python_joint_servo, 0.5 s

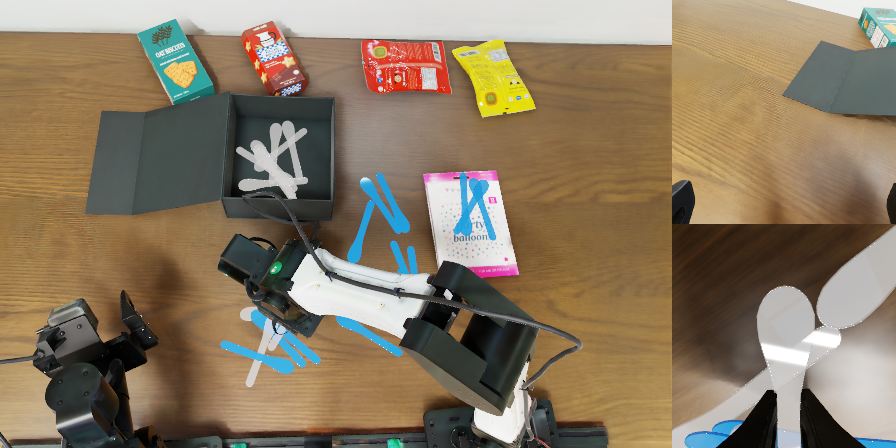R joints 55 114 71 -46 0 92, 208 34 16, 1 1 -100, -60 -80 -2, 11. L joints 11 1 7 -29 -3 -7, 211 304 135, 89 25 -39, 30 -95 8, 90. Camera 31 45 924, 33 -10 -94, -11 -99 7
right.servo_j([0.954, 1.994, 1.233, -0.796, -0.002, 1.607])
right.gripper.move(0.011)
left.servo_j([0.184, 0.016, 0.119, -0.509, -0.060, -0.125])
left.gripper.move(0.090)

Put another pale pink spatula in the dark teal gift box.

right.servo_j([0.953, 1.982, 1.289, -0.901, -0.004, 1.605])
right.gripper.move(0.000)
